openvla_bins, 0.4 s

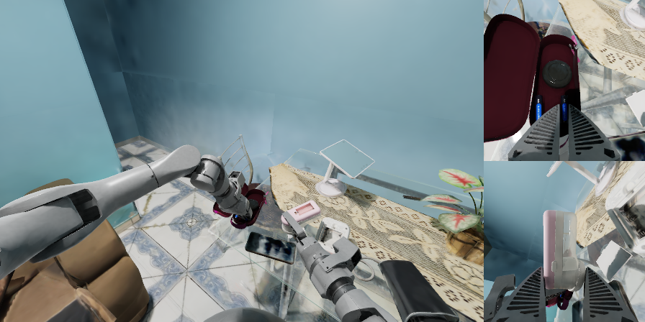R 161 211 647, -23 -29 93, 41 83 37, 74. L 20 223 778, 34 58 75, 90 5 -44, 12. Base. Camera 604, 1 -87 -50

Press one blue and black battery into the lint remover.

128 128 128 128 128 128 85 128 129 129 128 129 130 7 128 128 128
